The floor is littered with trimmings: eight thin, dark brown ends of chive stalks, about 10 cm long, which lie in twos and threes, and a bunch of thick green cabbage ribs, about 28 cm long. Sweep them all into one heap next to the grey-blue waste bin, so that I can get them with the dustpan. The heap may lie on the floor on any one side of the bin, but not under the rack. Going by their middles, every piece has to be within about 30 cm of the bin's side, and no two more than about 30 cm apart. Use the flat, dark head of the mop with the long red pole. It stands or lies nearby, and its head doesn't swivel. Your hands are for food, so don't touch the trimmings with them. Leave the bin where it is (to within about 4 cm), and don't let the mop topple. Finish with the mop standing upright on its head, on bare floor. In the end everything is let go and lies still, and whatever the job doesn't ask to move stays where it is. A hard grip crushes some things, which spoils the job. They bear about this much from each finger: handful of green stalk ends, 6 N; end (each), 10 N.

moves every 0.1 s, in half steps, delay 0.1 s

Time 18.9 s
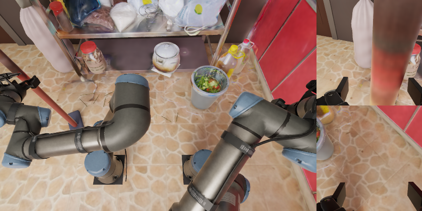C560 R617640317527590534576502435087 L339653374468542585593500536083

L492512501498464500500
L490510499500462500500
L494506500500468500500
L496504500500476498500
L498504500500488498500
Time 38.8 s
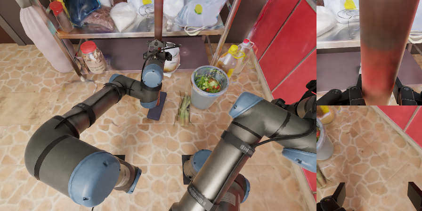C560 R617640317527590534576502435087 L498651417507542590600500492042

L500516502
L500514502
L498510500
L498508502
L498504502
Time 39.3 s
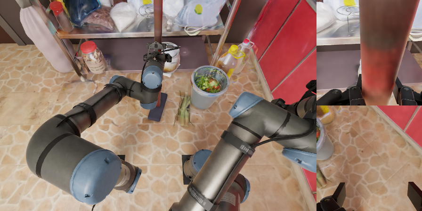C560 R617640317527590534576502435087 L498653418507543590600499492042

L500502502
hold
hold
hold
L500504500500500500540
L500506500500500500540
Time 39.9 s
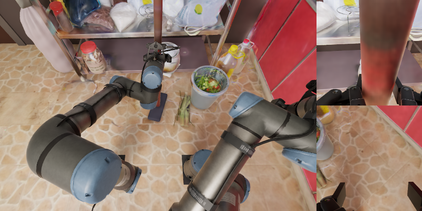C560 R617640317527590534576502435087 L498654418507543590600499492042

L500506500500500498540
L500506500500500500539
L499500488500500500527
L498494476500500500516
L496478442
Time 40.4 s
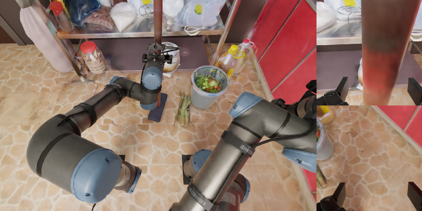C560 R617640317527590534576502435087 L498653416507542590600499492087

L494466419
L493460409
L494464417
L496476442
L497484460
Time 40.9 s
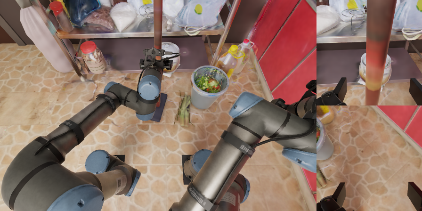C560 R617640317527590534576502435087 L496645398508542591600498492087

L499496484
L501500492
L500504500
hold
hold
